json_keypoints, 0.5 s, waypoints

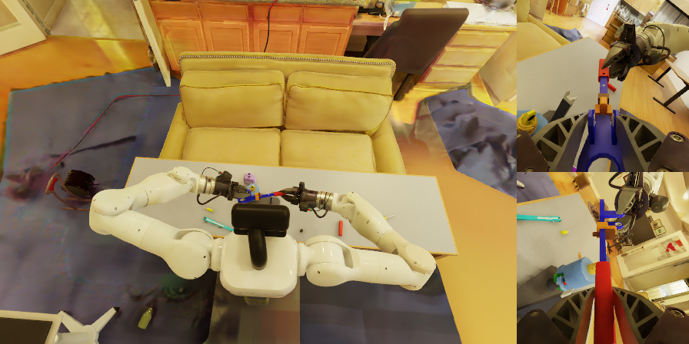R 339 -91 415, 25 93 -27, 48 12 87, 15. L 315 66 440, 2 -94 -35, -84 -21 51, 26. Camera -164 -8 1500, 49 3 -87, 6 -100 0
{"right": {"points": [309.7, -202.4, 447.0, 331.1, -92.9, 399.6, 347.8, -88.5, 430.1]}, "left": {"points": [313.1, 177.9, 481.8, 296.0, 60.7, 451.5, 334.8, 70.3, 427.9]}}

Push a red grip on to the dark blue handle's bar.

{"right": {"points": [306.2, -190.6, 446.3, 331.2, -80.2, 405.1, 340.8, -77.7, 422.5]}, "left": {"points": [313.0, 178.0, 481.2, 307.0, 63.7, 444.0, 323.7, 67.9, 433.8]}}
